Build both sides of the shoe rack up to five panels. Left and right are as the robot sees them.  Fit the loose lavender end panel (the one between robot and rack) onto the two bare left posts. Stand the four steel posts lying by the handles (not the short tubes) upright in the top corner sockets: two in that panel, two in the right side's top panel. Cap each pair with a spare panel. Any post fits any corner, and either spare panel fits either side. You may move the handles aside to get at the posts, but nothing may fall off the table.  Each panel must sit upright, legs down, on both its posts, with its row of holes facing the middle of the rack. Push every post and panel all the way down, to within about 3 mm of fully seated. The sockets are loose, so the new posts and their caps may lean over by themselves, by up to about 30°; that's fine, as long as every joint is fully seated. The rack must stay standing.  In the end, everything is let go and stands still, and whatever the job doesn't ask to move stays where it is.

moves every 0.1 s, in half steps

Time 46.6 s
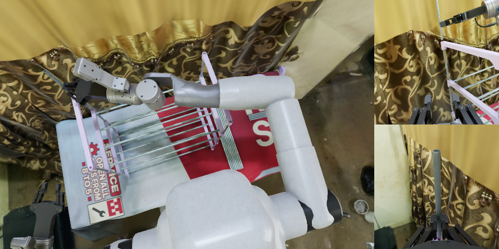C576 R413668317403518516516500599006e558658308 L402691251508493599599508493030e465687141

R500510500
R500512500
R500514500
R500514500
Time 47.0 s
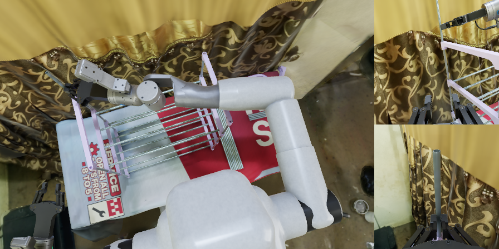C576 R413670317403518516516501599006e558659308 L402691251508493599599508493030e465687141

R500510500
R500510500
R500510500
R500510500
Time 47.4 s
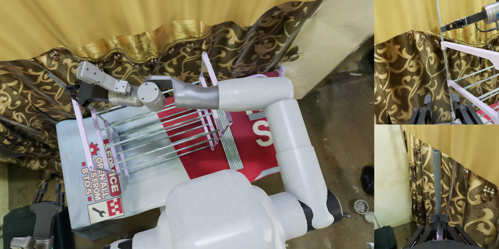C576 R413672317403517516516501599006e558660307 L402691251508493599599508493030e465687141

R499506502
R500506500
R500506500
R502506501
R502506501
R500504500
R499504502
R499504502
R500504500
R500504500
R500504500500500500515
R500504500500500500516
